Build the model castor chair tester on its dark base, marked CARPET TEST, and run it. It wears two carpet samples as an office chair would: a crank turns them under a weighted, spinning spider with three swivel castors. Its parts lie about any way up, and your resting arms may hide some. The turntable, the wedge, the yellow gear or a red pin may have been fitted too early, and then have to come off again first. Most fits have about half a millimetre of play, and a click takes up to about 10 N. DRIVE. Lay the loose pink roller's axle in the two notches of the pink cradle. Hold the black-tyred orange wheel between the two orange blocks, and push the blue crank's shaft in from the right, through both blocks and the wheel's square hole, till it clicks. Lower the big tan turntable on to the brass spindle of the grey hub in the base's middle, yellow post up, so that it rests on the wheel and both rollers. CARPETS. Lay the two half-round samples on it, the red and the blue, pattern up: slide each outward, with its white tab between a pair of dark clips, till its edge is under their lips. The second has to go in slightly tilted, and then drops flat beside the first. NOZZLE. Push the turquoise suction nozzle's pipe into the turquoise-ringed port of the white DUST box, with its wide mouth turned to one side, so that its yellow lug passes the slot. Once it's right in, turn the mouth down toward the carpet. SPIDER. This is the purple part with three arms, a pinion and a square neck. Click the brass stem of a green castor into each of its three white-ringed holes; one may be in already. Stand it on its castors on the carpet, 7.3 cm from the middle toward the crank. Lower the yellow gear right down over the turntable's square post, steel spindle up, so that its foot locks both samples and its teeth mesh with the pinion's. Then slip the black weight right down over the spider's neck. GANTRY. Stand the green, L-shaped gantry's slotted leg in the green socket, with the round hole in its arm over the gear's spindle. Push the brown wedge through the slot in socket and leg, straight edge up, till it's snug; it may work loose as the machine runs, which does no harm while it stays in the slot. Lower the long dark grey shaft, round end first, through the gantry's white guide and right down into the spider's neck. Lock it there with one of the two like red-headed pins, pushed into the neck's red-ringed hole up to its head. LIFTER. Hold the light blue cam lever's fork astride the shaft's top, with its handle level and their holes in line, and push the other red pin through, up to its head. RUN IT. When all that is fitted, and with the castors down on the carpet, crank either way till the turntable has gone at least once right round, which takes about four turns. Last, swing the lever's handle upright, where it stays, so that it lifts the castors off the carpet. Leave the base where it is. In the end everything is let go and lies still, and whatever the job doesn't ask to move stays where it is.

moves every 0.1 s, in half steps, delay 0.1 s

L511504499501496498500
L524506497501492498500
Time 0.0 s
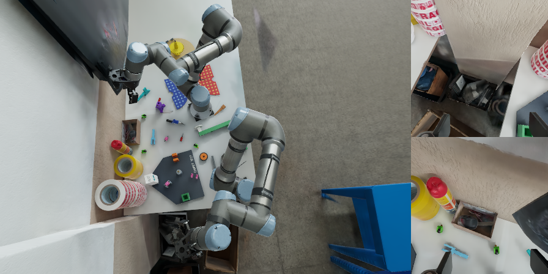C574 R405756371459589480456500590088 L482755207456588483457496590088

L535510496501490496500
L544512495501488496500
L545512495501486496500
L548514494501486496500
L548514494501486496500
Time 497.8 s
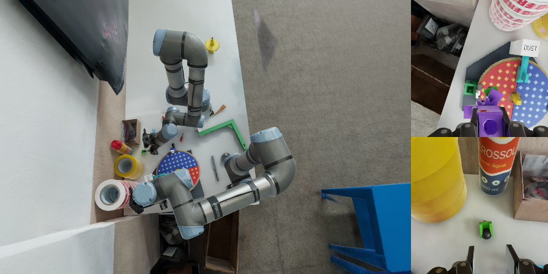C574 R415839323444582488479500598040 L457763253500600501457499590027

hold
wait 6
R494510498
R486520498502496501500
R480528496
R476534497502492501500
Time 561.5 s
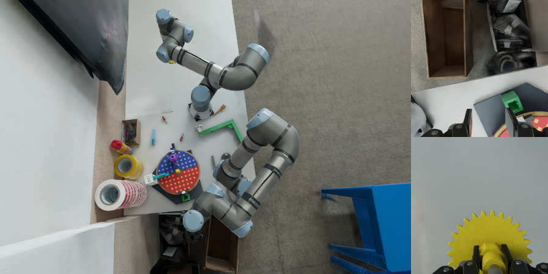C574 R452798465499600505500505400029 L495792229499600500400499509041

R479488454
R479488454
R479488454499498504490
R478488455
R480488456499498504490
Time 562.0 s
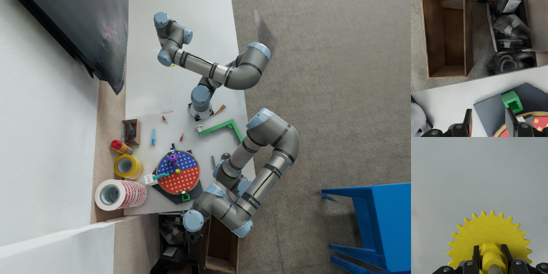C574 R448796458497600504502505400029 L495792229499600500400499509041

R481488454
R481488454499498504490
R481488452
R481488452499496504490
R481488452
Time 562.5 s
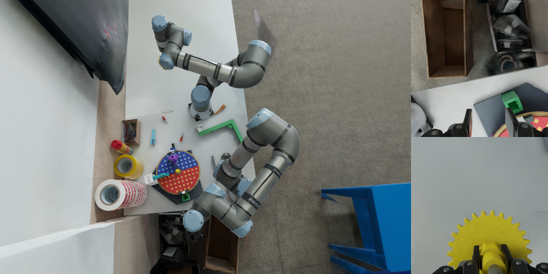C574 R446795452496600504503504400029 L495792229499600500400499509041

R481488452
R483490455497498503490
R485490453
R485490453
R486490452497498503490
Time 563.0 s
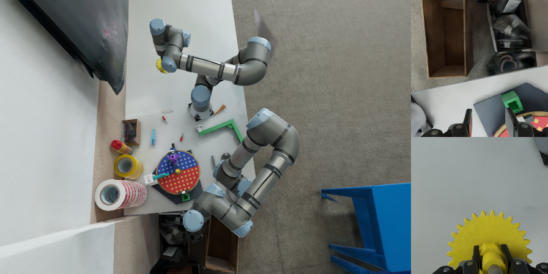C574 R443794445494600503504503400029 L495792229499600500400499509041

R486490452
R486490452
R486490452499496502490
R486490452
R485490453499496502490
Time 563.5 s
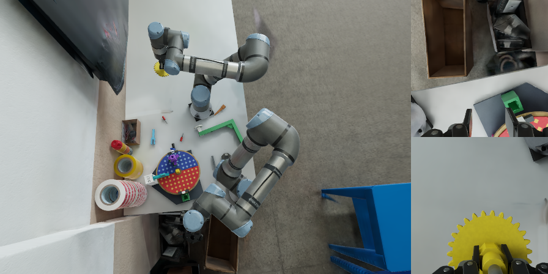C574 R441792438493600502505503400029 L495792229499600500400499509041

R487490454
R488490452
R488490452497498503490
R488490452
R488490450
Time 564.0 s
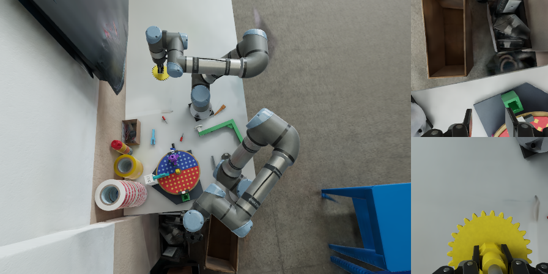C574 R439791432493600502507502400029 L495792229499600500400499509041

R488490450
R490490451497498501490
R490490453
R490490453499496502490
R490488451
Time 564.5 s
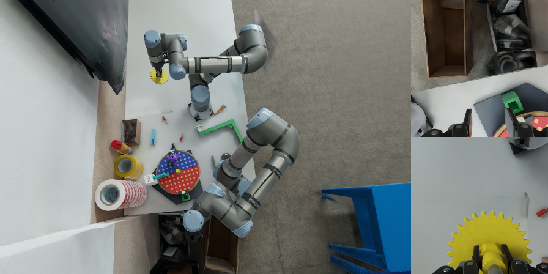C574 R437791424492600501507501400029 L495792229499600500400499509041

R490488451499496504490
R492488451
R492488451
R492488451
R493488450497498501490
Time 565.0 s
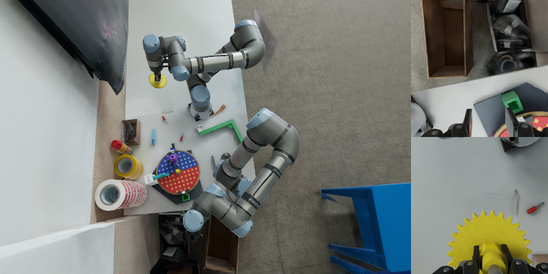C574 R436789417491600500509501400029 L495792229499600500400499509041

R492488451
R492490451
R492490451497498501490
R494490452
R495490450497498503490
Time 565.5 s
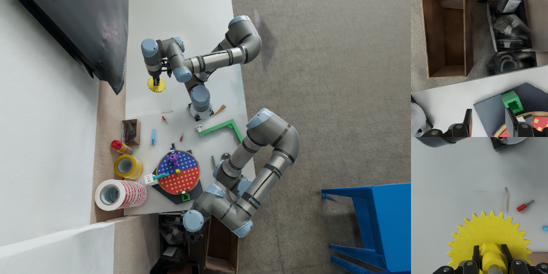C574 R435789409491600499510500400029 L495792229499600500400499509041

R495490450
R495488450497496503490
R495490450
R494490452
R496490453
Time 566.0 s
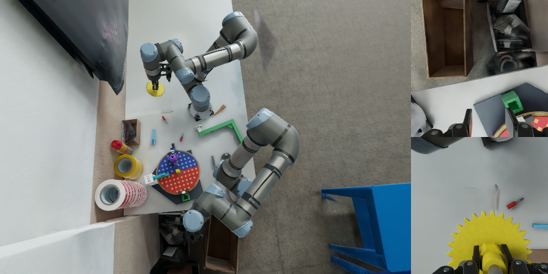C574 R434788402490599498511499401029 L495792229499600500400499509041

R497490451
R497490451497498501490
R497490449
R497490449
R497490449
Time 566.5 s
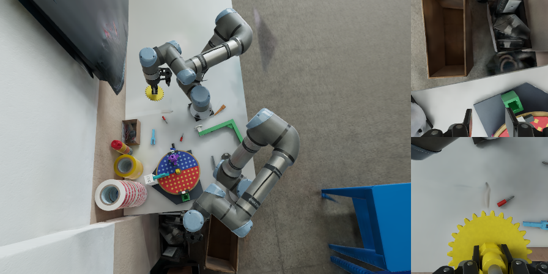C574 R433787395489599497512499401029 L495792229499600500400499509041

R497490449498498499490
R497492451
R499492451498496499490
R499492451
R499492449
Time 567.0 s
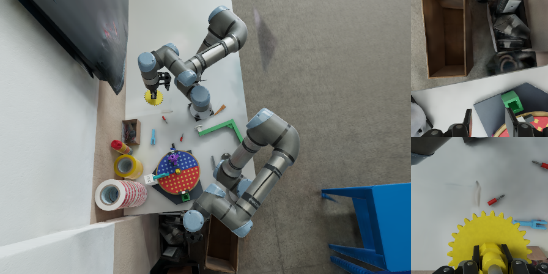C574 R433786388490599497513498401029 L495792229499600500400499509041

R499492449
R500492448497498501490
R500490448
R500490448
R501492450497498501490
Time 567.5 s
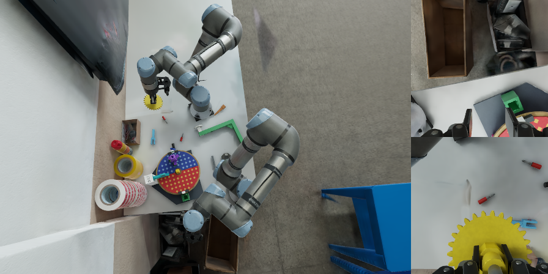C574 R433785380490599496515497401029 L495792229499600500400499509041

R501492450
R501492450498496499490
R501492450
R502492448
R504492449
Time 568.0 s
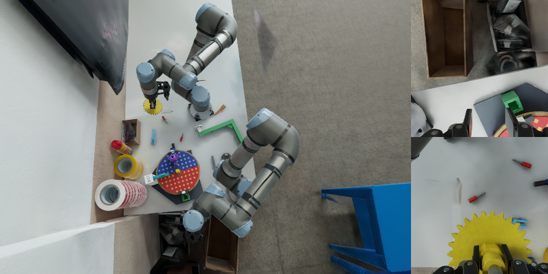C574 R433785373490599495516497401029 L495792229499600500400499509041

R504492449498498499490
R504492449
R503492451497498501490
R503492451
R504492449497498501490
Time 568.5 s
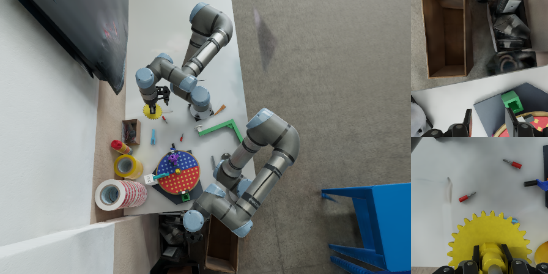C574 R433784366490599495517496402029 L495792229499600500400499509041

R505494449498498499490
R506494447
R506494447498496499490
R506494447
R506492447
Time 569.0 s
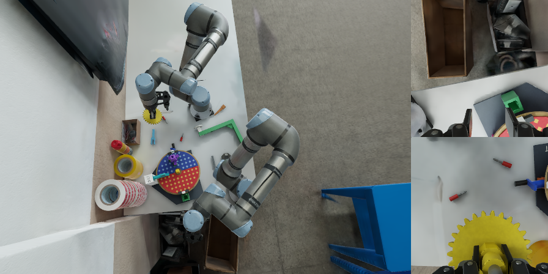C574 R434784359490599494518496402029 L495792229499600500400499509041

R505492449496498499490
R507492450
R507494450
R509494450499498497490
R510494449
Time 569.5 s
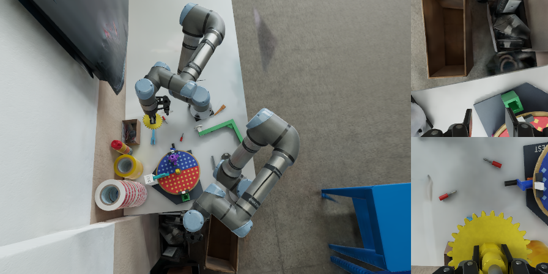C574 R435783351490599493519495402029 L495792229499600500400499509041

R510494449499496497490
R510494449
R510494449
R509494450
R509494450498498499490
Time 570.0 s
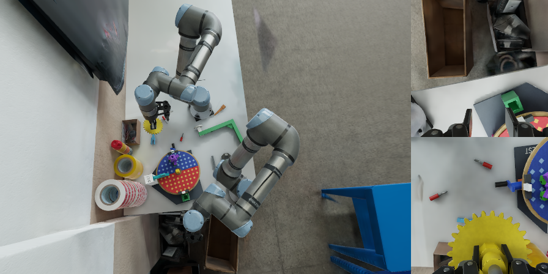C574 R436783345491599493521495402029 L495792229499600500400499509041

R512494449
R512494449499498497490
R512496449
R512496449499498497490
R512496449
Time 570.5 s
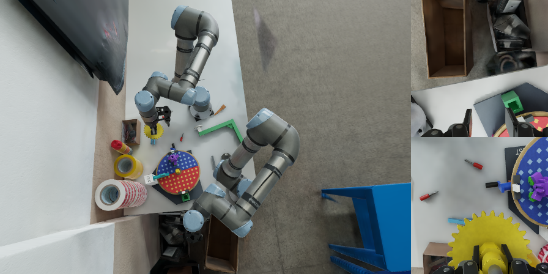C574 R437783337492599492521494403029 L495792229499600500400499509041

R514494448497496497490
R514494450
R514494450
R516496450
R516496450499498497490
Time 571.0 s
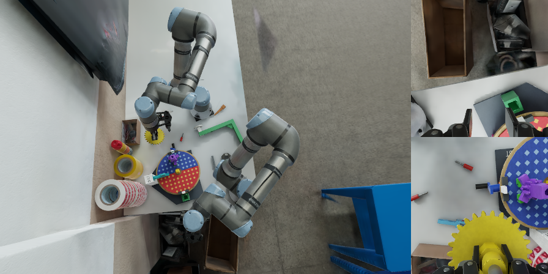C574 R439783330493599492523493403029 L495792229499600500400499509041

R516496450
R516496450499498496490
R516496450
R516496448
R516496450499498496490
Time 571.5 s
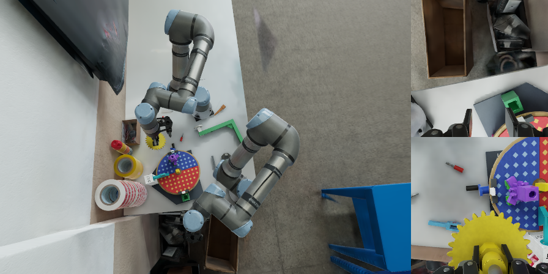C574 R441783323495600491524493403029 L495792229499600500400499509041

R517496451
R519498453499498496490
R519498452
R519498452499496496490
R519498452
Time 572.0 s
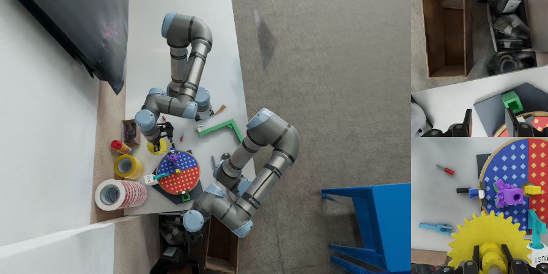C574 R443783317497600492524493403029 L495792229499600500400499509041

R519498452
R522498450499498496490
R521498452
R521498452502498494490
R523498455502498494490
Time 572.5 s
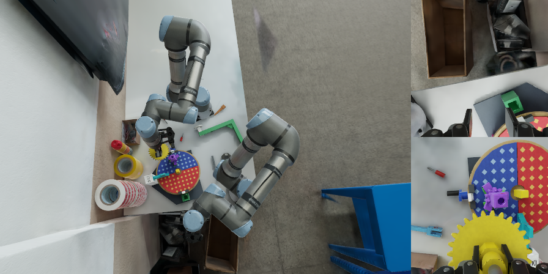C574 R446783309499600492526492404029 L495792229499600500400499509041

R523500455502498494490
R525500455502498494490
R525502453502498494490
R525502453502498494490
R525502453502498494490
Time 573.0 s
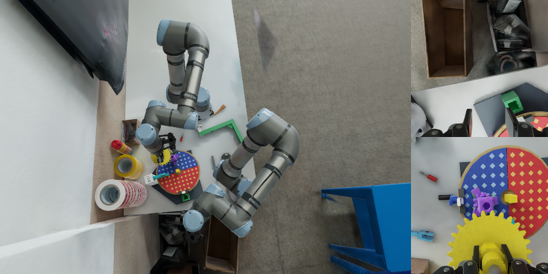C574 R449784303502600493526493404029 L495792229499600500400499509041

R525500455500498494490
R526502458502498492490
R530504459503498490490
R532508460503496490490
R533510460506496489490
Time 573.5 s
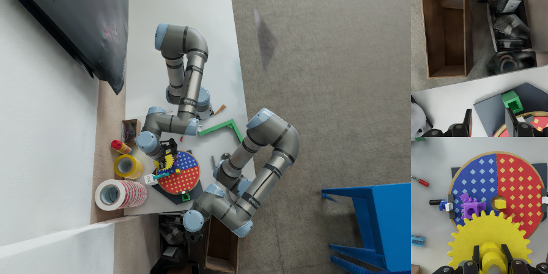C574 R453785296505600494527493404029 L495792229499600500400499509041

R533510460506496489490
R533510460506498489490
R533510462506498489490
R532508464506498489490
R532514472506498487490
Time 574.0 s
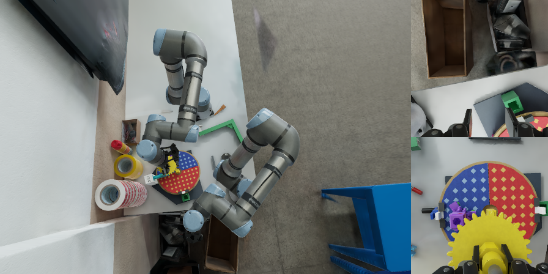C574 R457787291510599498528495404029 L495792229499600500400499509041

R532520479509498486490
R530524484509498486490
R529524488511498487490
R526524491511498487490
R523522493508498488490
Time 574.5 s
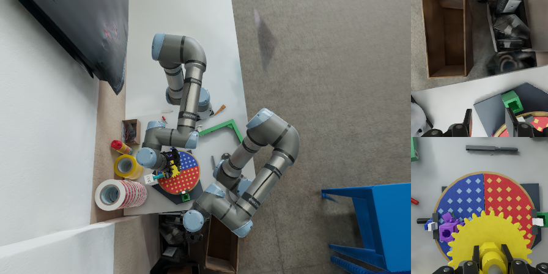C574 R462791288517599502529497404029 L495792229499600500400499509041

R523520495508498488490
R518518495507498490490
R514516496505500491490
R509516497504500495490
R507514498
